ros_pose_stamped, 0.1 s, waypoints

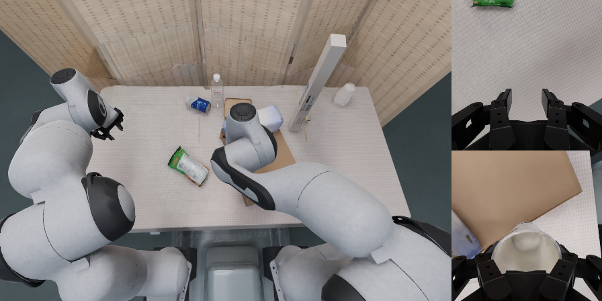R 374 -29 211, -2 1 -100, -97 23 2, 64. L 493 454 226, 0 0 -100, -83 56 0, 40. Camera 45 13 1062, 40 0 -92, -1 -100 -1
right_pose: {position: {x: 0.3736, y: -0.0286, z: 0.2112}, orientation: {x: 0.621, y: -0.784, z: -0.011, w: 0.005}}
right_gripper: {position: 0.0641}
left_pose: {position: {x: 0.4932, y: 0.4539, z: 0.2261}, orientation: {x: 0.470, y: -0.882, z: -0.001, w: 0.002}}
left_gripper: {position: 0.0401}

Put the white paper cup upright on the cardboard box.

right_pose: {position: {x: 0.3859, y: -0.0713, z: 0.2142}, orientation: {x: 0.557, y: -0.831, z: 0.000, w: 0.001}}
right_gripper: {position: 0.0640}
left_pose: {position: {x: 0.4934, y: 0.4540, z: 0.2260}, orientation: {x: 0.474, y: -0.881, z: -0.002, w: 0.000}}
